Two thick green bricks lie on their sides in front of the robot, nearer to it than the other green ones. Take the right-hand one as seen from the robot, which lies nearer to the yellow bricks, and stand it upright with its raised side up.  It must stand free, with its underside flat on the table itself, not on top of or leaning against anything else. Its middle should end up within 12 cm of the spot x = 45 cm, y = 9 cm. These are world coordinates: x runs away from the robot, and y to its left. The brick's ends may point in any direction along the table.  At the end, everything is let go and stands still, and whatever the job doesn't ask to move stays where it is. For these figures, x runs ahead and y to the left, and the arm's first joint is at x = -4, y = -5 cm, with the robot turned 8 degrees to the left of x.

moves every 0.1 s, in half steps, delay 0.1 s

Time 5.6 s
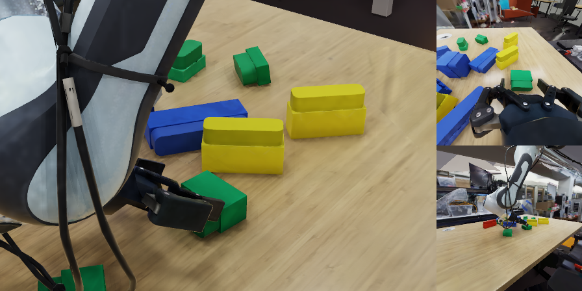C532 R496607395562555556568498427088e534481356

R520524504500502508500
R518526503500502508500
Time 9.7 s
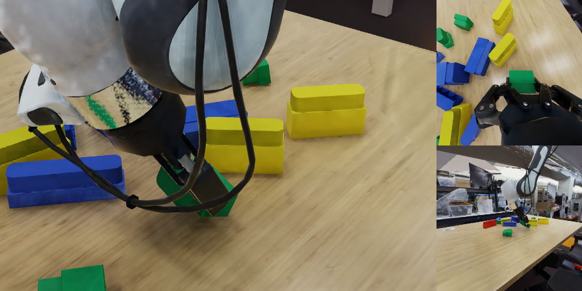C532 R497607396534588534555510417064e555462361

R509470478474512545490
R508474479474512545490
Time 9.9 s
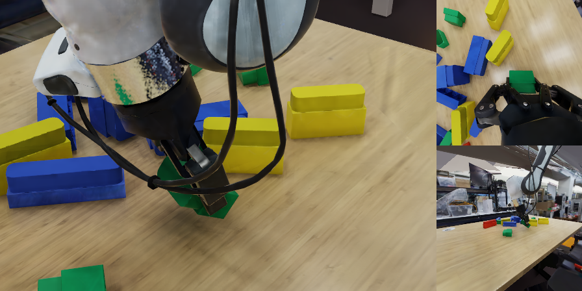C532 R497606395524593527551511415064e560458360

R506476481476510545490
R505478483476510545490
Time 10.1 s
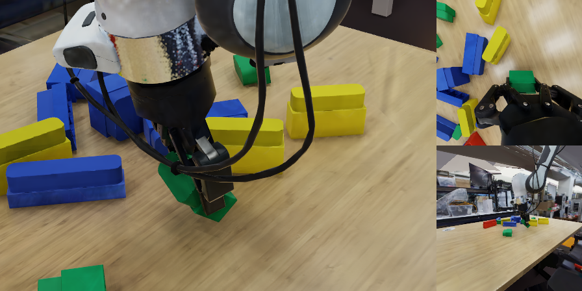C532 R497605393510598517545511411064e566455359

R505480485476510545490
R504484487479510544490
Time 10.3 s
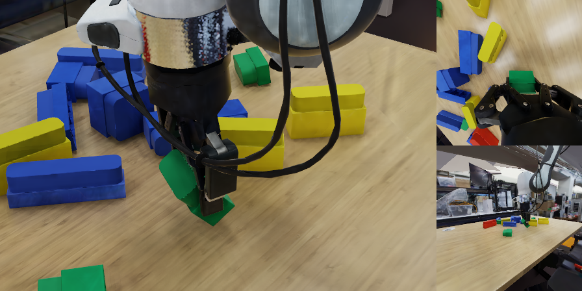C532 R496604391498599510540510409064e569454359

R503488490481510544490
R502492492481510544490
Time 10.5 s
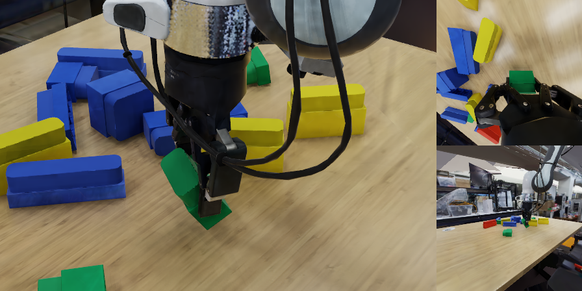C532 R496604390489599505536509407064e571453360

R502498494481510544490
R499506498480510546490
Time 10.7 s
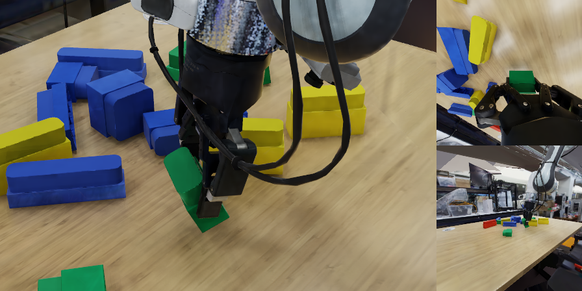C532 R496603389478598501532508406064e574453363

R492514498478510548490
R487520496475512549490
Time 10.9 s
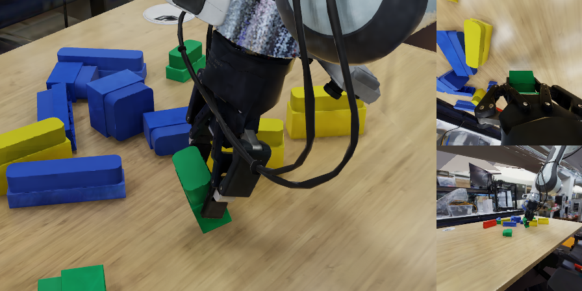C532 R497604388468595498529507404064e579455369

R479524494472512552490
R475526493478506539490
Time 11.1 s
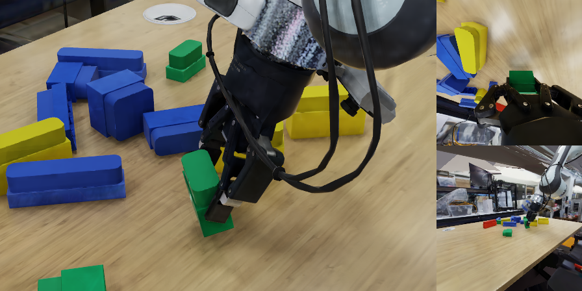C532 R498605388458591494524505403064e585459379

R474526495486502527490
R476524497493500517490
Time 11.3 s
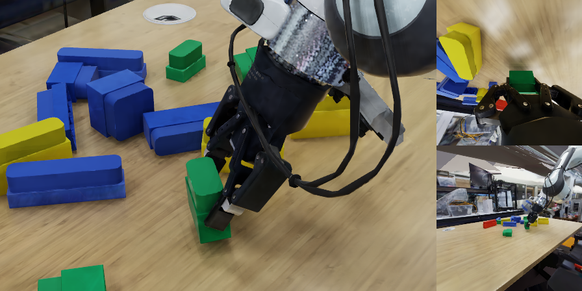C532 R498607387449586490521501402064e591466389

R480522503499498510490
R485524510
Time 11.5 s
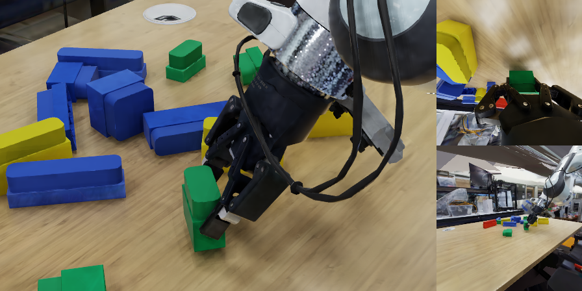C532 R497608386445583488520499402064e593471394

R488528513
R489526516
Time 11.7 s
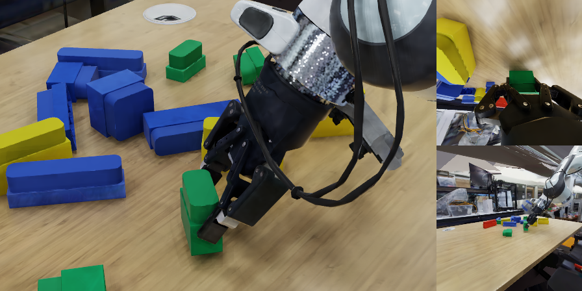C532 R496609385444582488520499402064e594472396

R490522514
R492516514
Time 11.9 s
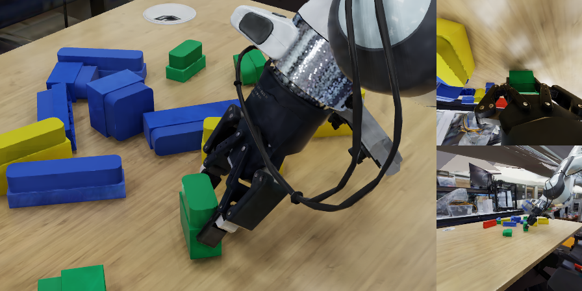C532 R496610385444582488520499402064e593474397

R493514517
R493514517
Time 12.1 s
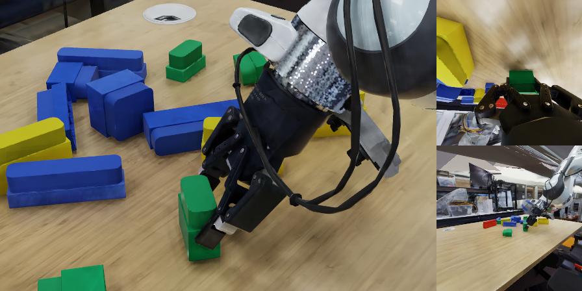C532 R496610385444582488520499402064e593474397

R493514517
R494512513
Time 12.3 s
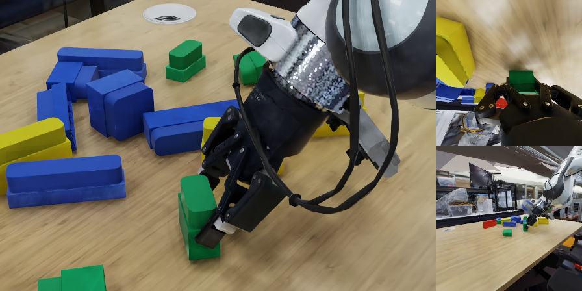C532 R496611386444582488520500402064e592474397

R494508507
R499506504
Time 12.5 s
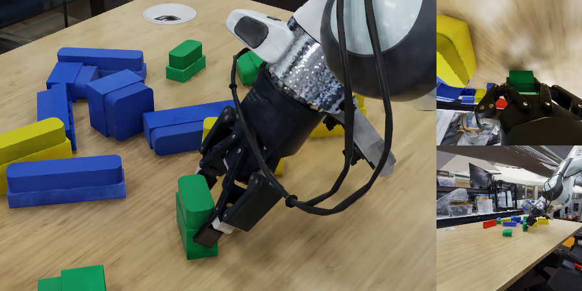C532 R495611387444582488521501402064e592475397

R501506502
R504506501
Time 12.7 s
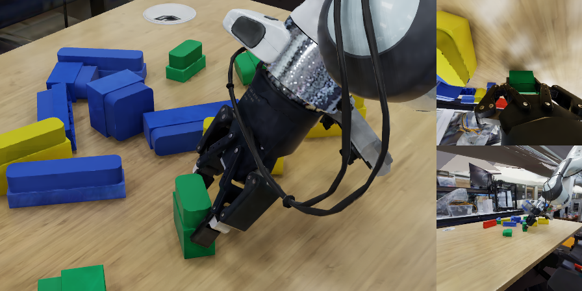C532 R494611387444582489522501402064e591475397

R504506501
R504506501498500499525
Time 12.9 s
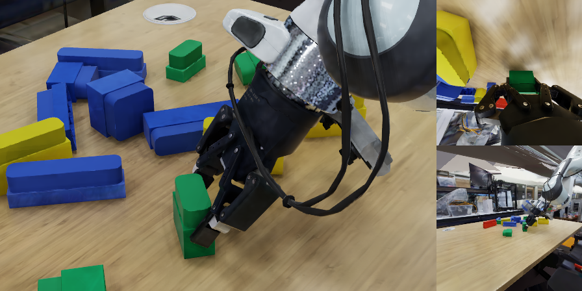C532 R494611387444582489522501402064e591475397

R504504501498500499525
R504504501498500499525
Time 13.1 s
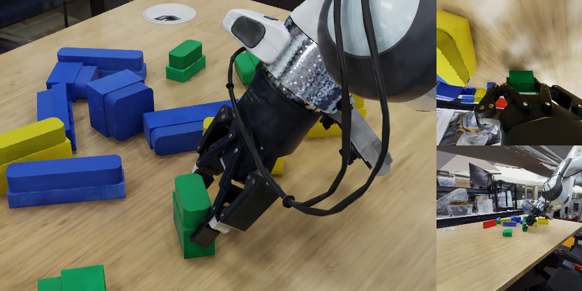C532 R494611387444582489522501402067e591475398

R502500499498500499518
R505484497498500499510
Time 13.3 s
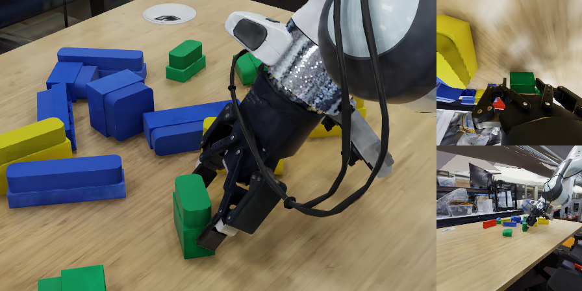C532 R495612387444582489521501402083e591475398

R509472498
R516442501
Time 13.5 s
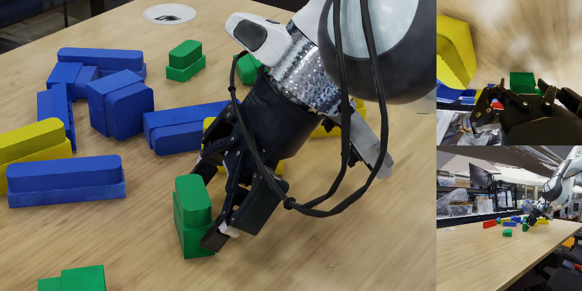C532 R495612388444582489521501402088e592476398

R525418501
R538400499
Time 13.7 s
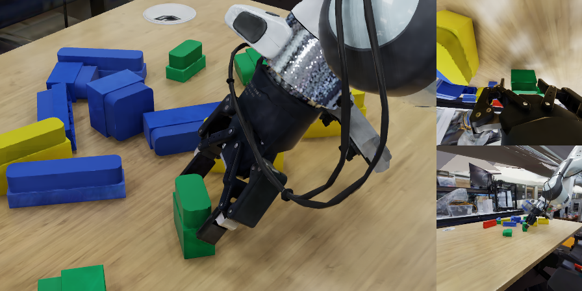C532 R494609388442581488522501402088e595474397

R549396496500502492500
R552412492501502490500
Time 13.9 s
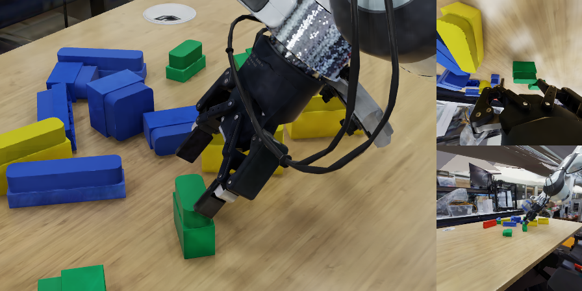C532 R494598390440579487522501403088e603470393

R551430488501502488500
R542462485500502485500
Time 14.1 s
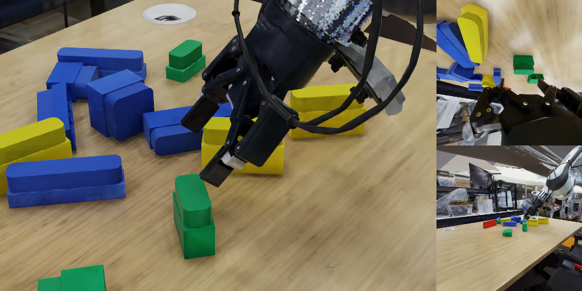C532 R495593390440579487523502403088e609467390

R534486483500504487500
R525500485500504487500
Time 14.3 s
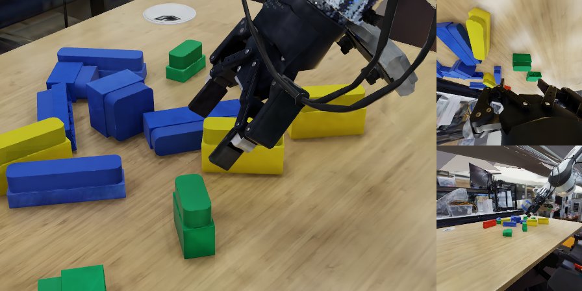C532 R498589390440579487523501403088e613464386

R521504485501502490500
R518502489501502490500
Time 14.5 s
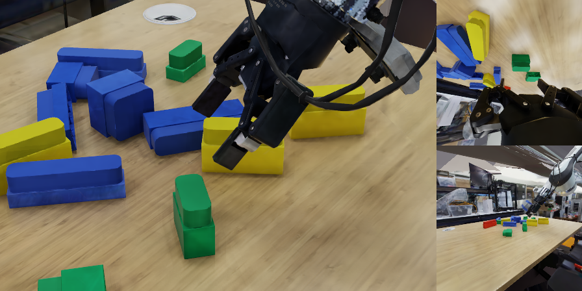C532 R498589390441579487522501403088e613464385

R517502491501502490500
R516502494501504490500
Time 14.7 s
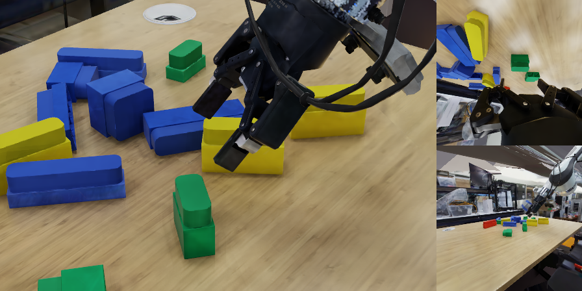C532 R498589389442580487523500403088e613463384

R513502498502502492500
R508502500
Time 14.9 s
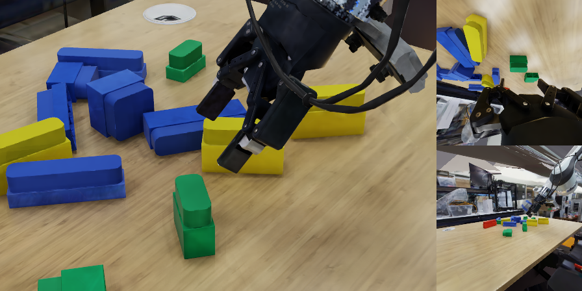C532 R500590388444582488522500402088e612461383

R504502501
hold
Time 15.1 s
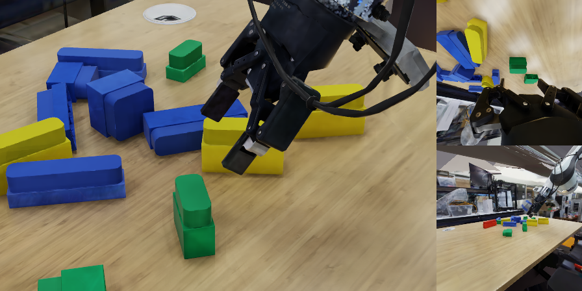C532 R500590388445582488522501402088e611460381

R498498501
R496496501
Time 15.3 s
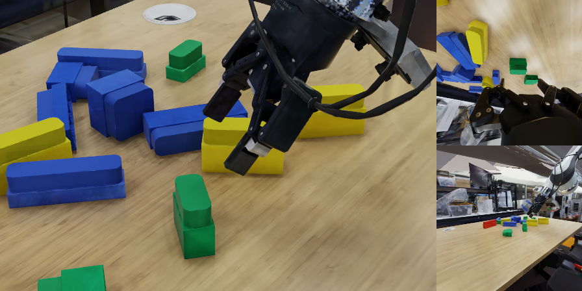C532 R501590388445583489522501402088e611460381

R496496501
R494498498
